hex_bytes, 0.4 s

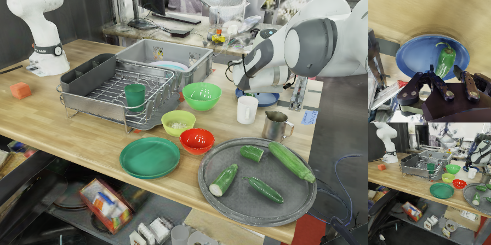R 276 569 1066, 3 87 49, -100 1 4, 55. Camera 602, 0 56 83, 100 0 0

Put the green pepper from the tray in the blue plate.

8AA8044217CA842793615
